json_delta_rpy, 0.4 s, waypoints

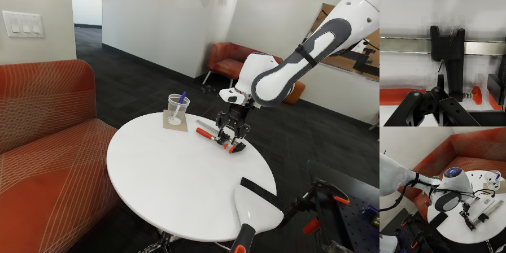R 501 -273 29, -2 1 -100, -98 20 2, 60. Camera 489 410 424, 22 -83 -51, -89 -39 25

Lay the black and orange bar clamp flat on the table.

{"arm": {"position": {"x": 10.8, "y": -5.9, "z": -12.2}, "rotation": {"roll": -0.6, "pitch": -0.8, "yaw": 1.1}}}
